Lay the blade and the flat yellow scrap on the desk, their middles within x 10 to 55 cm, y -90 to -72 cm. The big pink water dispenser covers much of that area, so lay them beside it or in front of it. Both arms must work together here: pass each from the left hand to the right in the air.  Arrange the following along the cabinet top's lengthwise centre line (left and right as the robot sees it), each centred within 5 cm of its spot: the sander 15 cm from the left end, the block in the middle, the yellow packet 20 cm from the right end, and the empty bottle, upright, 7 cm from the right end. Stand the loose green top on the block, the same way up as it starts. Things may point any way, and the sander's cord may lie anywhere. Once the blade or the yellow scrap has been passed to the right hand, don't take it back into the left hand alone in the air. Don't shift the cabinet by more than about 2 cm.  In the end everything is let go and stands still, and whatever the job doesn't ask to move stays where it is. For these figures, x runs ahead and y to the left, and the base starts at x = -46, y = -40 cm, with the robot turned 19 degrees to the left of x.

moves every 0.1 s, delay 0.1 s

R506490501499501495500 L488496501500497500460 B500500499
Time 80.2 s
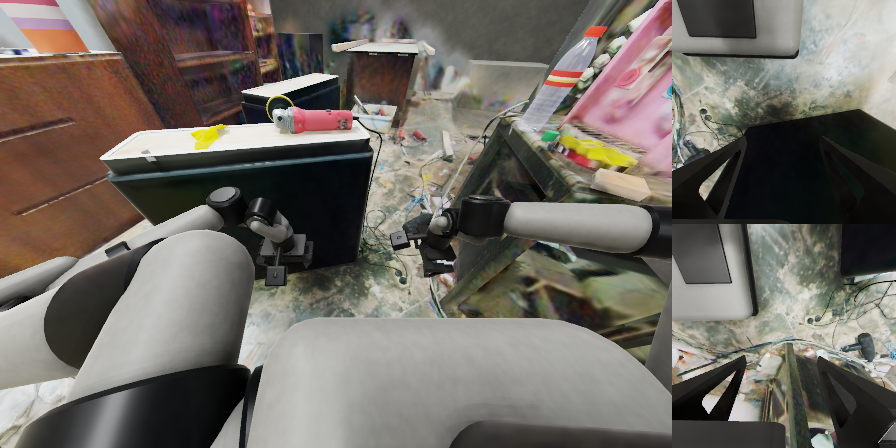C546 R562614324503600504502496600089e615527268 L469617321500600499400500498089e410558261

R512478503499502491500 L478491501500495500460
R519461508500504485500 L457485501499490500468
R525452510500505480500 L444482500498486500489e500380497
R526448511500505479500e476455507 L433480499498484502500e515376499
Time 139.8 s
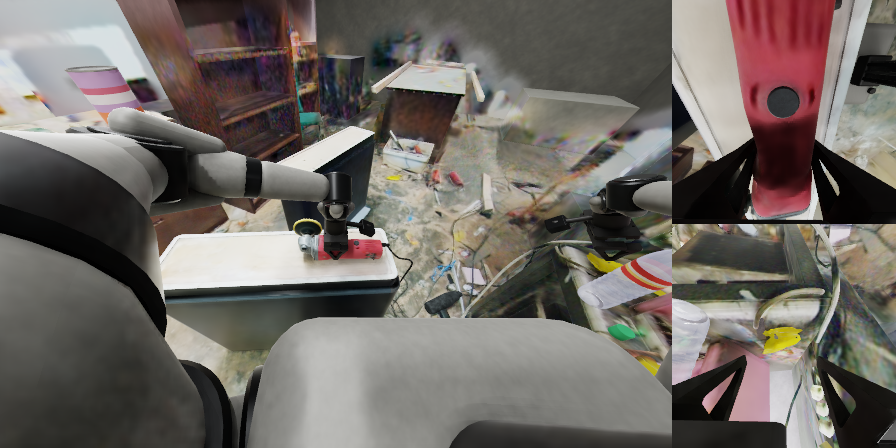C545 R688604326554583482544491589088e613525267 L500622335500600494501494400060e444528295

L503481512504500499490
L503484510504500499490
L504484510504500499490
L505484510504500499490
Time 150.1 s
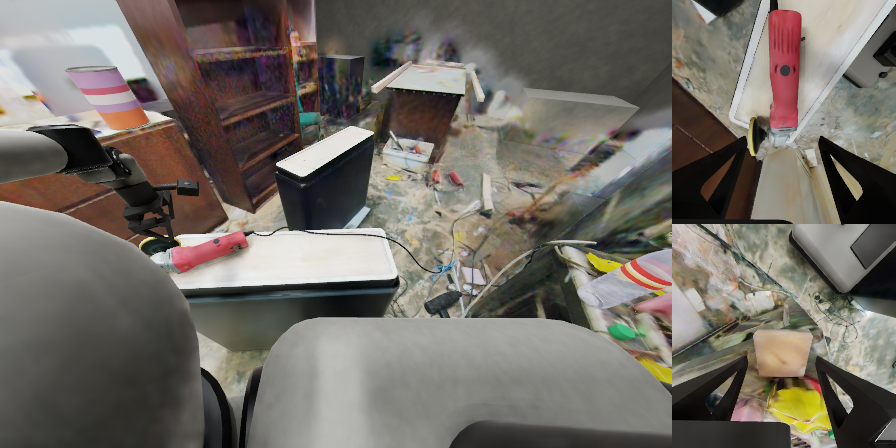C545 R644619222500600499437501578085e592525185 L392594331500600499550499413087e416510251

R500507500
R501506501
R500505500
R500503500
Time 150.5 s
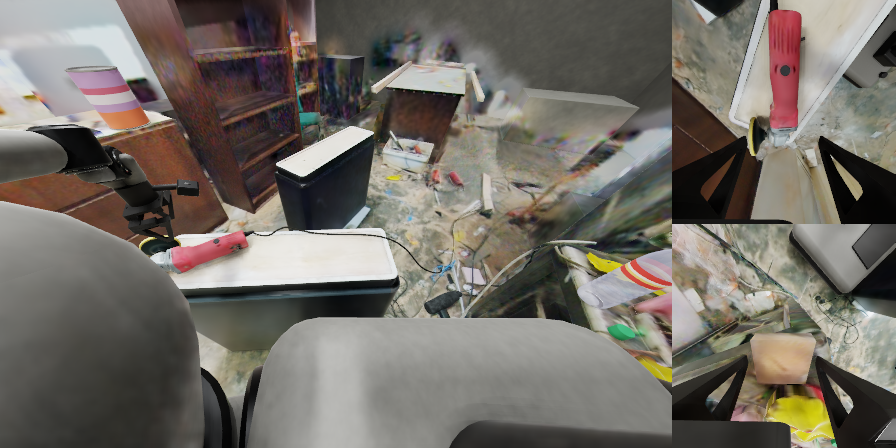C545 R644621222500600499437501578085e593525186 L392594331500600499550499413087e416510251

hold
R500501499501501500470
R500501499501501500470
R500501499500501500482
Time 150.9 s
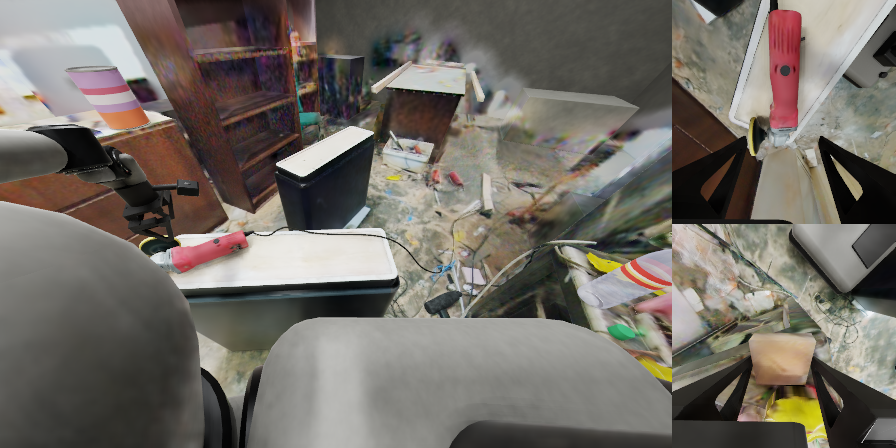C545 R644622222500600499437501578073e593526186 L392594331500600499550499413087e416510251

R500500499500501500492
R499500499500500500492
R499500500500500500492
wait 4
R498488499
R496476498
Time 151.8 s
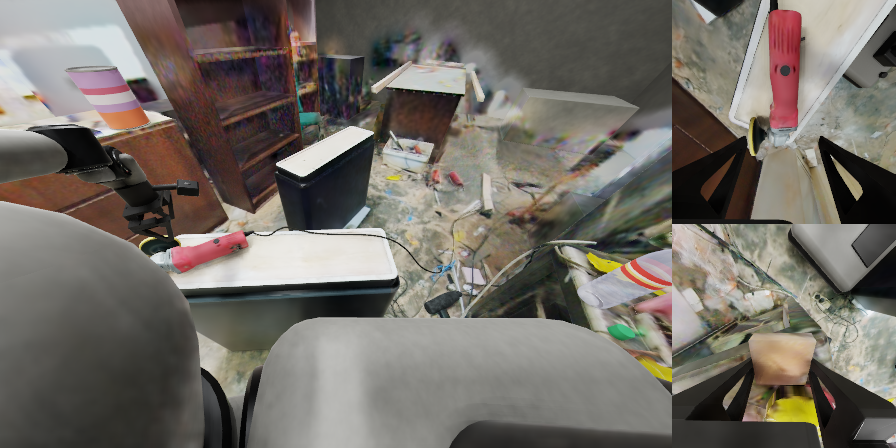C545 R644621222500600500438500578063e592525185 L392594331500600499550499413087e416510251

R489467502
R481468504
R469472512
R463475517e483471499
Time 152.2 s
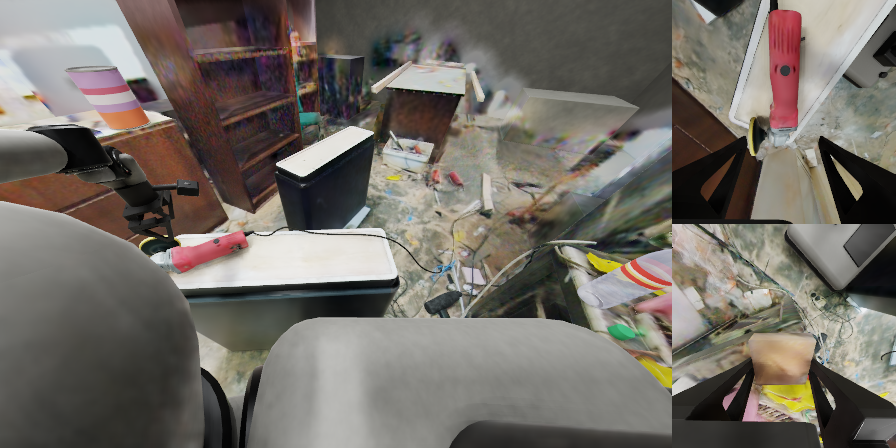C545 R639610226502600501438500579063e587520183 L392594331500600499550499413087e416510251

R454478525e483467503
R452481528
R460486523
R472489516
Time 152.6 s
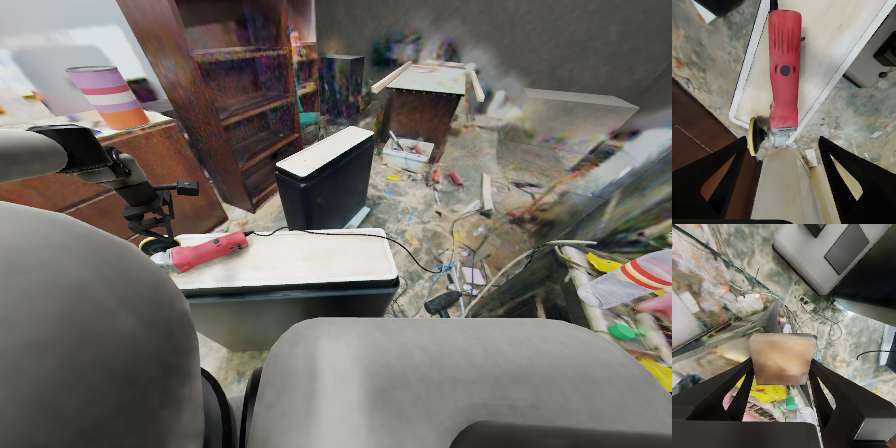C545 R621602237500600501437499578063e581511183 L392594331500600499550499413087e416510251

R490494506
R496496503
R501498499
R502498500
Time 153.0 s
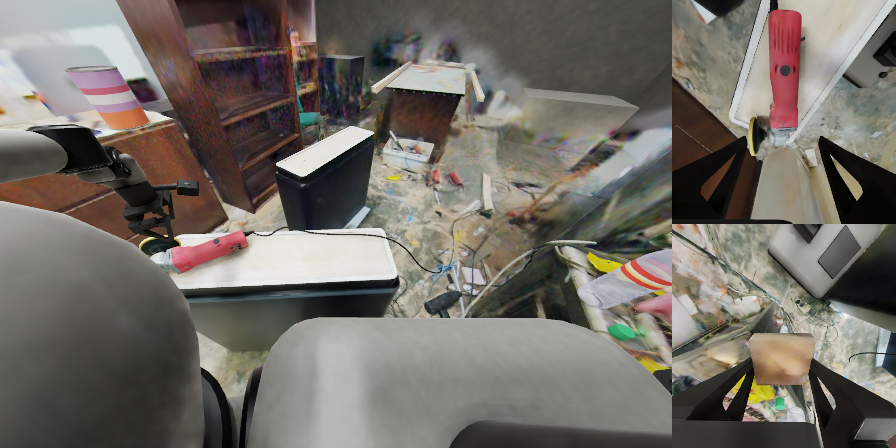C545 R616600240499600500438499578063e579508183 L392594331500600499550499413087e416510251

R502498500
R502498501
R501498500
hold
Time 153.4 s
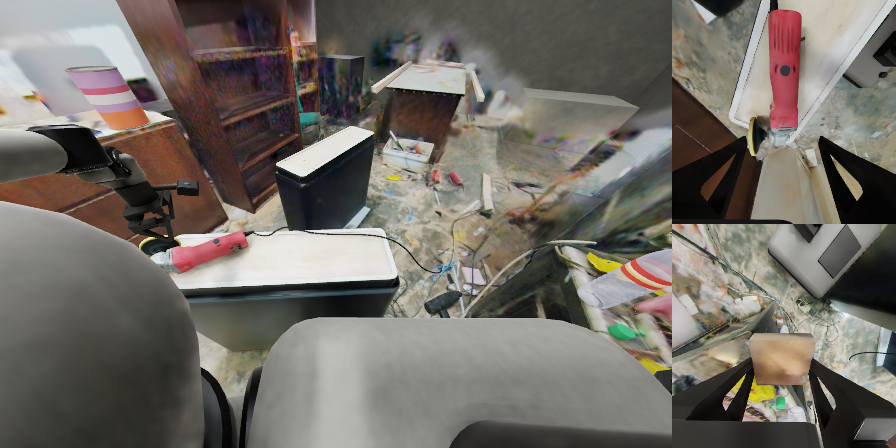C545 R616600240500600500438500578063e579508183 L392594331500600499550499413087e416510251

hold
B500504494
B499509489
B498513485
B497516482
B496517481
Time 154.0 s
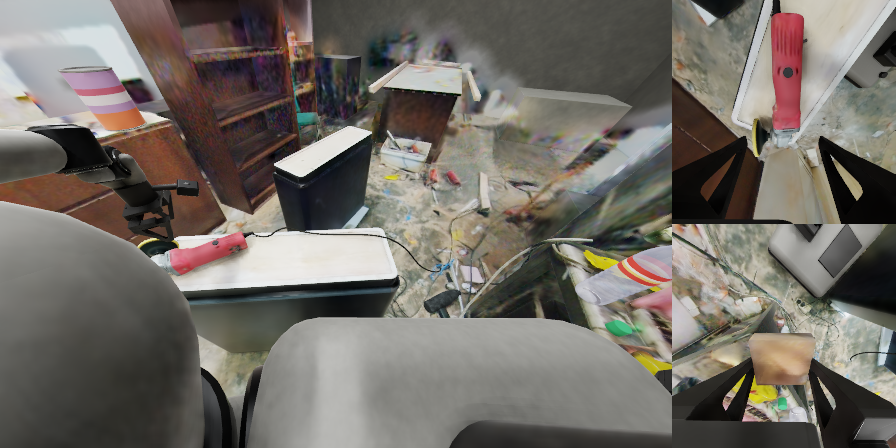C545 R615599244500600500438500579063e578507188 L391593337500600499550499413087e415509256

B496518481
B495518481
B495518481
B495518481
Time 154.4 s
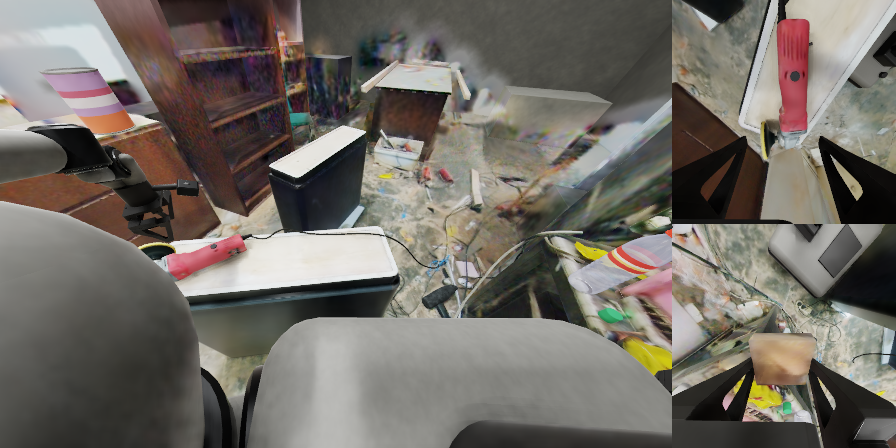C546 R619601243500600500438500578063e582509186 L394595334500600499550499414087e419512254

B496517481
B496517481
B496517481
B496513487
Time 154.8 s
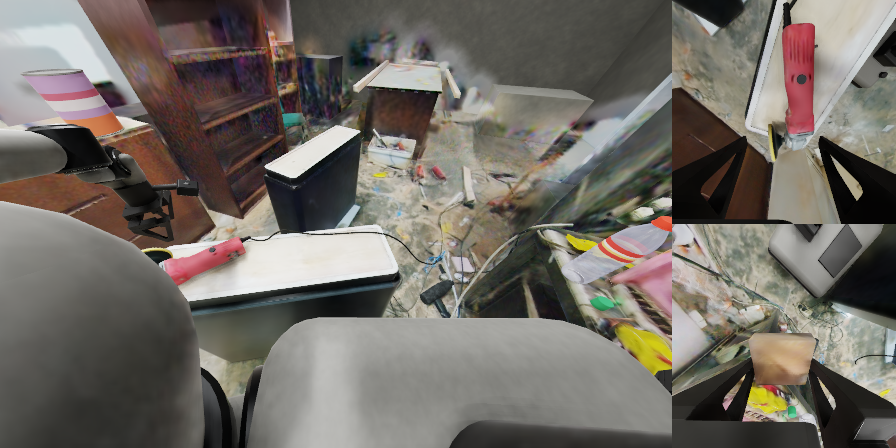C546 R616599244500600500438500579063e579507188 L392593337500600499550499413087e416510256

B497509493
hold
hold
hold
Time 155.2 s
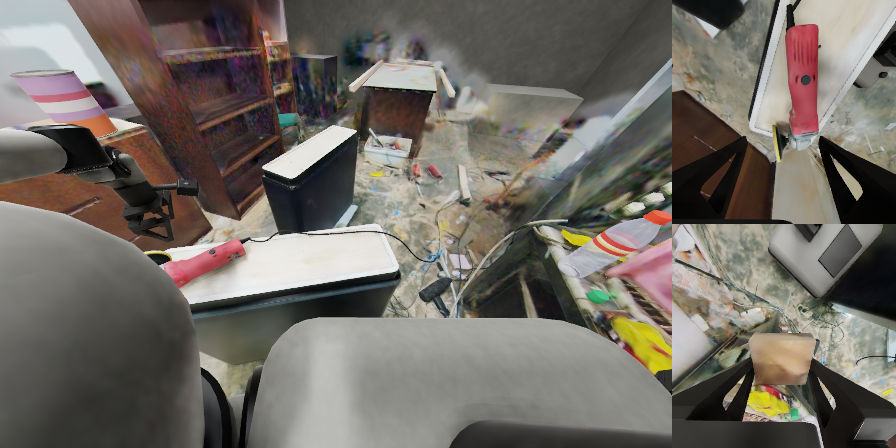C545 R616599244500600500439500579063e578507188 L392593337500600499549499413087e416509257

R493499511500498500490
R487499521500496500490
R473499542501493501490
R467498553501491500490
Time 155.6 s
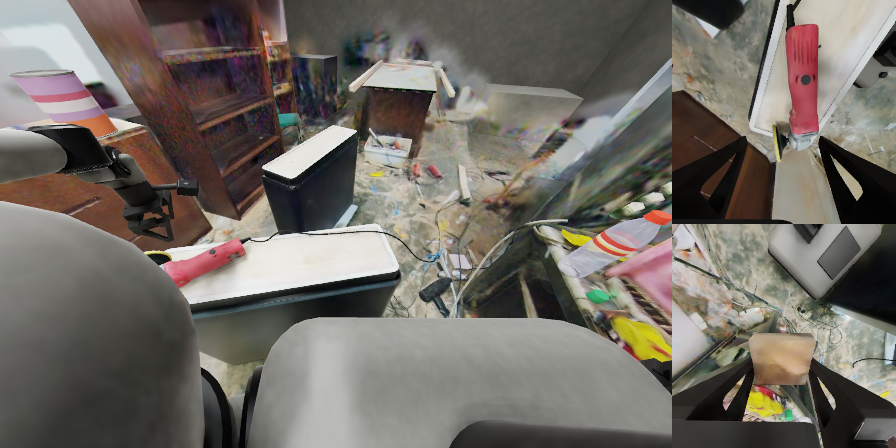C545 R612599249500600500436501577063e581505190 L392593337500600499549499413087e416509257

R461498558500489501490
R461499557500489501490
R461499557500489500490
R460499557500489501490
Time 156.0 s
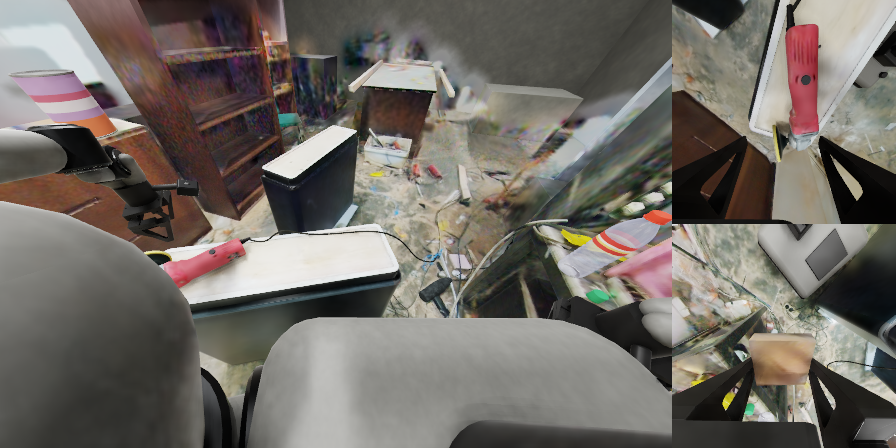C545 R599599271501600500427500568063e593502202 L392593337500600499549499413087e416509256

R460499557500489501490
R459500556500489501490
R457500555500488501490
R458500555499488501490
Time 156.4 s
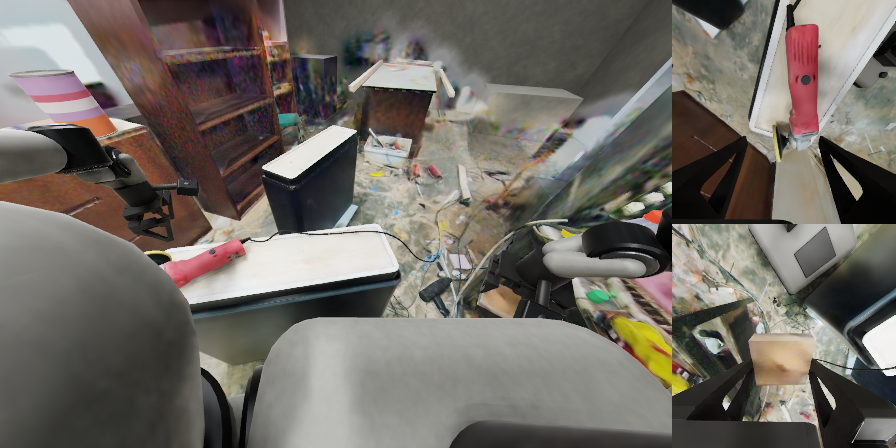C545 R585598294501600501418500557063e606503223 L392593337500600499549499413087e416509256

R460501554499489501490
R458501554500490501490
R452503545499490501490
R448503539499491501490e493515561
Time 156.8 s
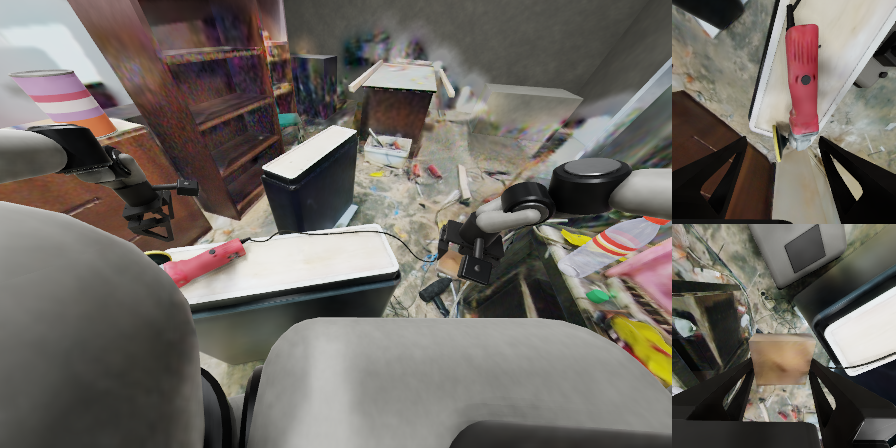C545 R570598316501600500411501545063e613509249 L392593337500600499549499413087e416509256

R441505527499492501490e488514556
R438503522501492500490
R431503515501492501490
R430507510500493501490
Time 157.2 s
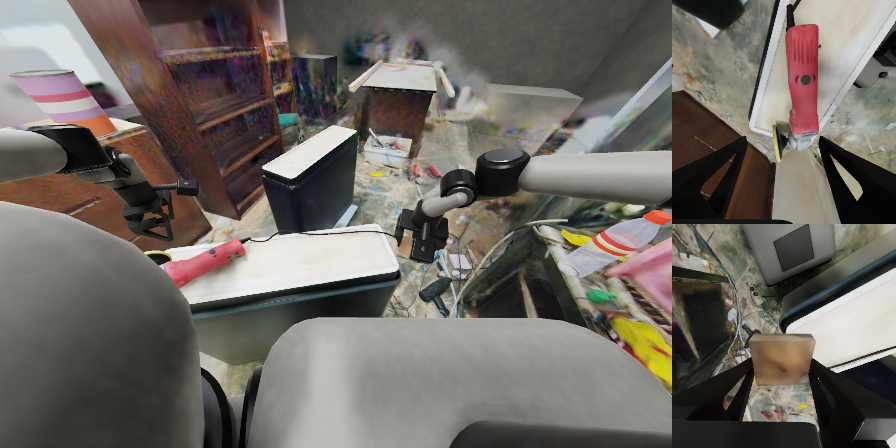C545 R551600326501600500407501536063e610515269 L392593337500600499549499413087e416509256

R430509507499493501490
R428508508500493501490
R429507508500493501490
R429507507500493501490
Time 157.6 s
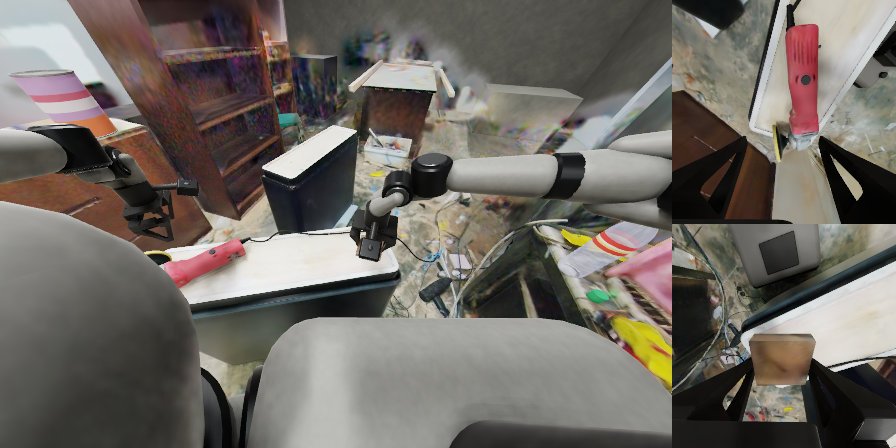C545 R521604330501600499404501527063e598526290 L392593337500600499549499413087e416509256

R429507508501494501490
R428507508501493501490
R428506507500493501490
R428506507500493501490
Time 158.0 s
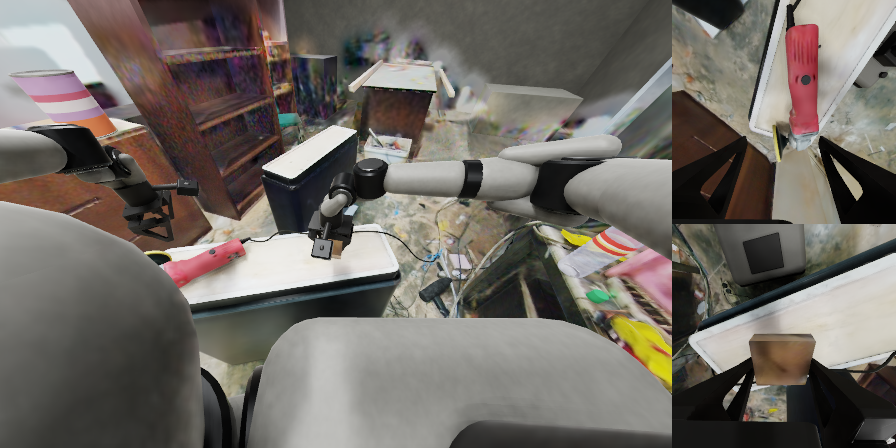C545 R495608334501600499402501520063e578535304 L392593337500600499549499413087e416509256

R432508505500493501490e436508515
R435509502500493501490e436505508
R445513501501495501490
R451516498501495501490
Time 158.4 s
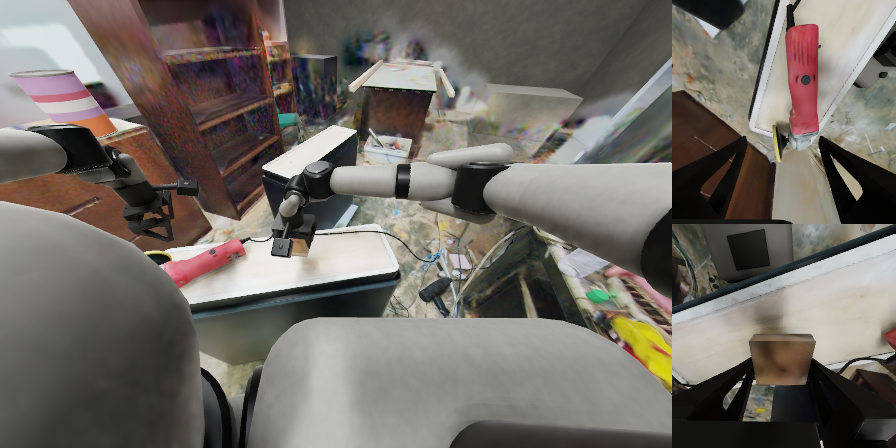C545 R471612338502600500401502513063e556541310 L392593337500600499549499413087e416509256

R465523497500497501490
R474526496
R482525495
R486523496
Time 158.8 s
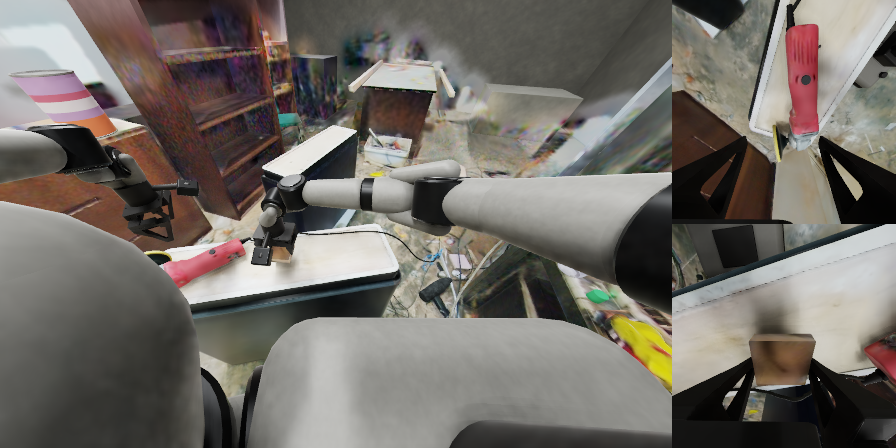C545 R459622338502600500401502511063e542546309 L392593337500600499549499413087e416509256

R489516497
R492514497
R495507499
R497502499
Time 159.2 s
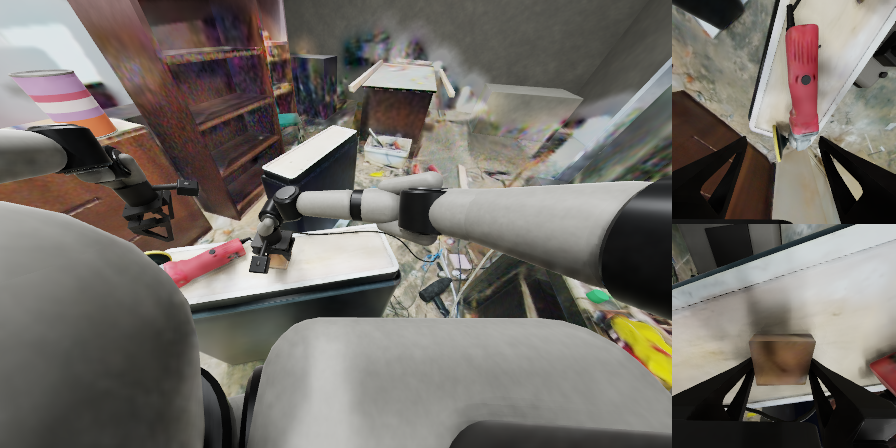C545 R456628337501600500401501511063e537550308 L392593337500600499549499413087e416509256

R498499499
R498499499
hold
R498499500
hold
R499499500500499501522
R499499500500499501522
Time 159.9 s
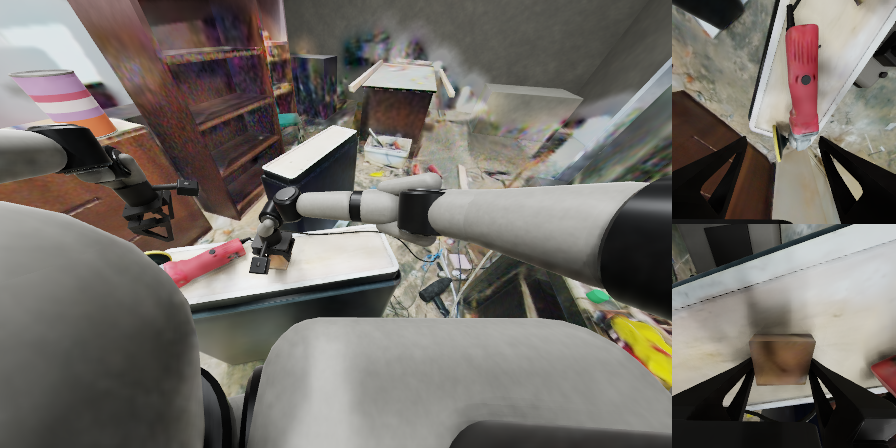C545 R456629337501600500401501511065e537550308 L392593337500600499549499413087e416509256

R500499500500500500517
R501500501
hold
hold
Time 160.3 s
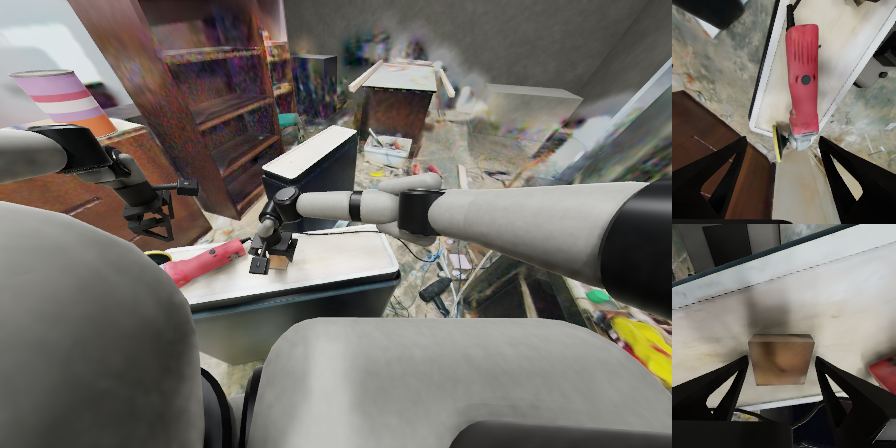C545 R456629337500600500400500510084e537550308 L392593337500600499549499413087e416509256

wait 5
R500487500
R501475500
R509466502501502499500
R518465506503505497500
R535471509504509494506
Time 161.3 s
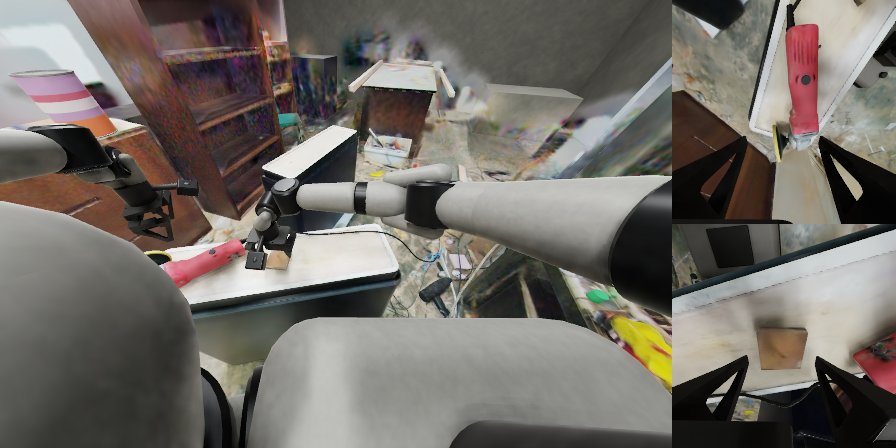C545 R457620336500600501401500510084e541546309 L392593337500600499549499413087e416509256

R546474511505511493506
R559479513507514491500e537461500
R568484514508516490500e537457495
R570482517509516490500
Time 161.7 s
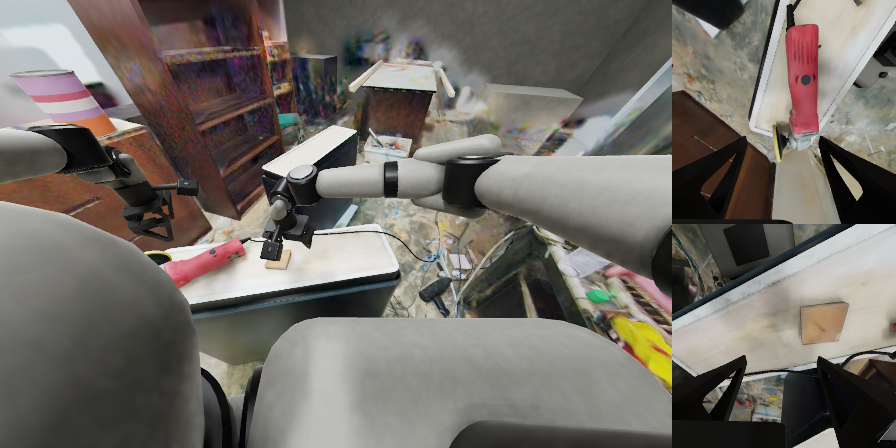C545 R475612339511599508404509526088e554535310 L392593337500600499549499413087e416509256

R567480517509516491500
R569483514508516490500
R570484511507517490500
R570482512508517490500e522463481
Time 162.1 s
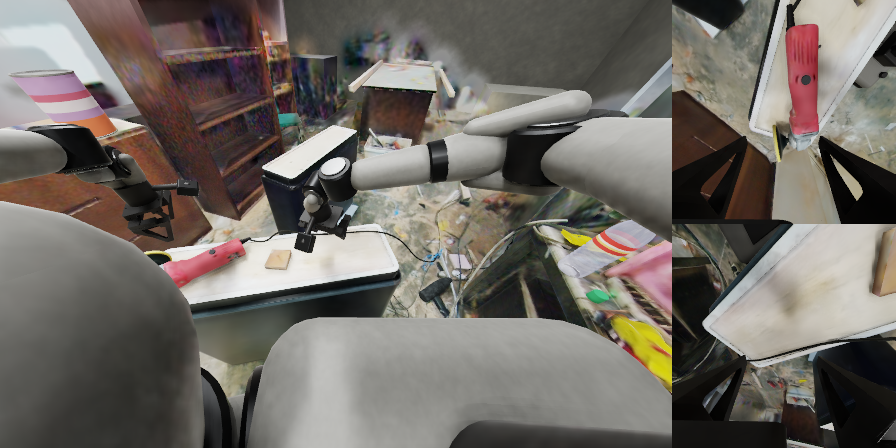C545 R501605345526595516413516547088e567523306 L392593337500600499549499413087e416509256

R569481512508517490500e517463480
R566479514509516491500
R564479514509516492500
R567482509508516491500
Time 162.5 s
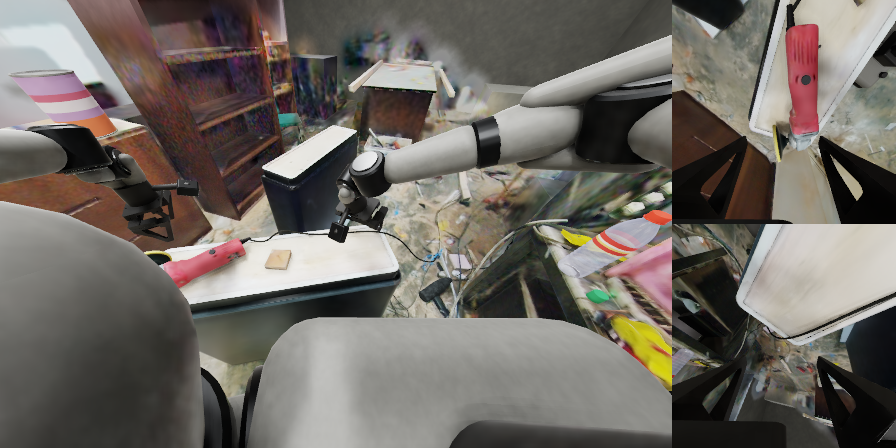C545 R528599349542589518428520567088e574511298 L392593337500600499549499413087e416509256

R568482507508516491500e512477479
R567481502508515491500e511476477
R564481497508515492500
R563482491508514493500
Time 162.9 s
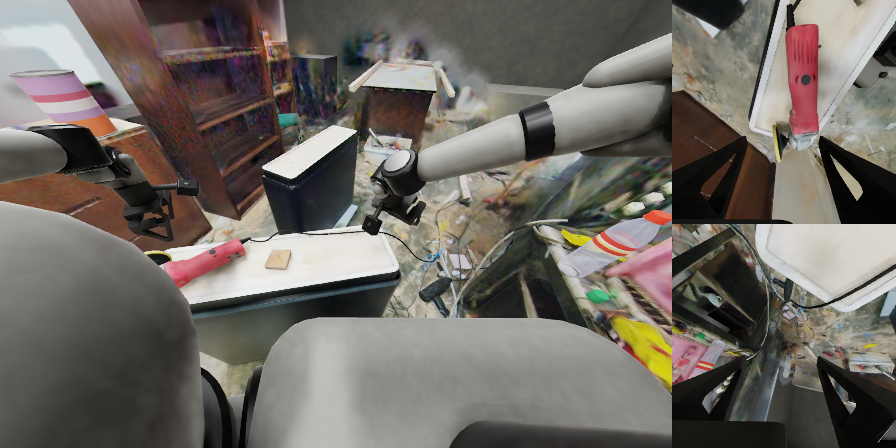C545 R551595351556581517444522580088e579504292 L392593337500600499549499413087e416509256

R563485485507512494500
R564484483507511494500
R564483482508512494500
R563484481508512494500
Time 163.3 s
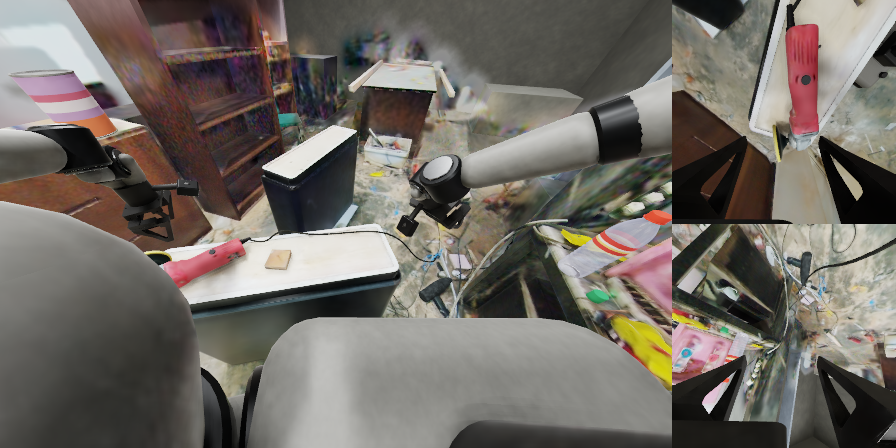C545 R580589344567573512464518591088e587499280 L392593337500600499549499413087e416509256

R563484481507511494500
R563484481507511494500
R563484481507512494500
R563484481507512493500
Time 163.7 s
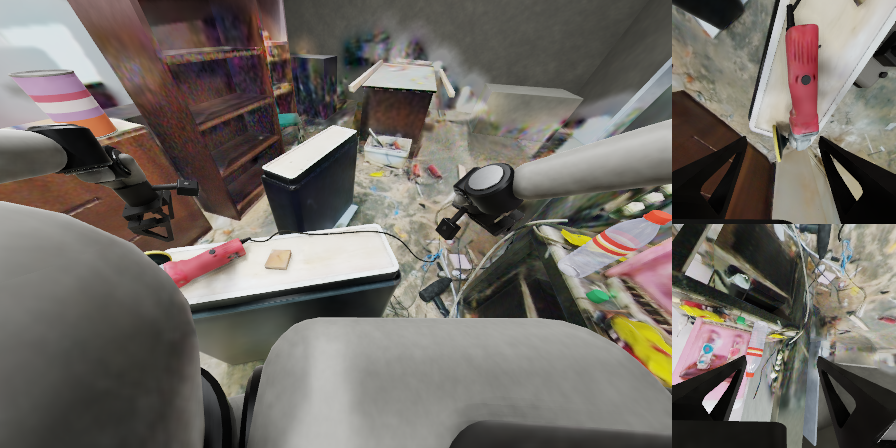C545 R605585336575566507479513597088e594496268 L392593337500600499549499413087e416509256

R564484481508512493500
R564485482508511494500e519506471
R562486483507510495500e520509472
R561492483504510496500
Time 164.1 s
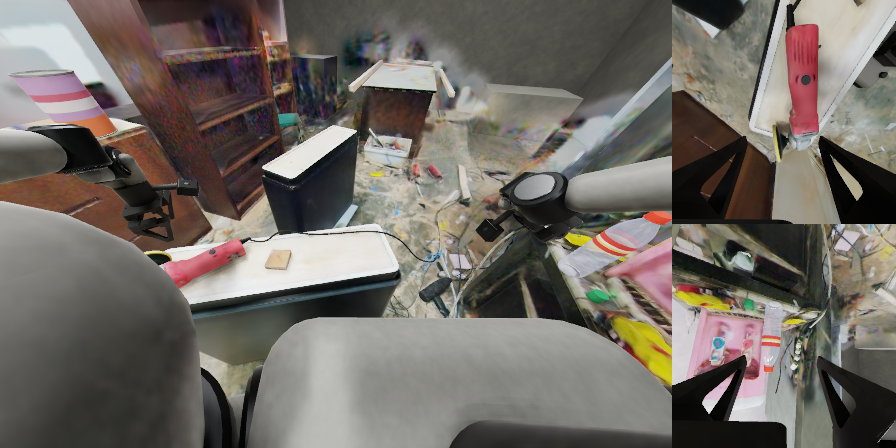C545 R629579329582558503494504600088e599497258 L392593337500600499549499413087e416509256

R557496484502508497500
R546499491502504498500
R537501493e513511487
R519501496e511509491
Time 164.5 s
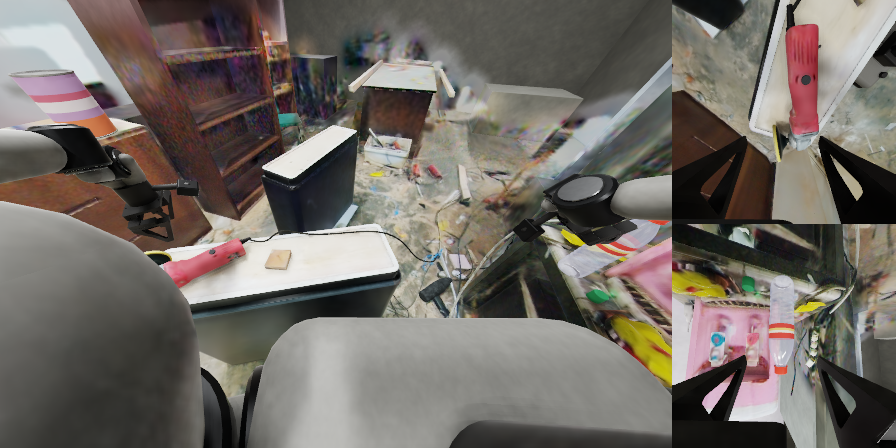C545 R650577325584554498502500600088e603499252 L392593337500600499549499413087e416509256

R508501495
R502502495
R500501497
R499501498
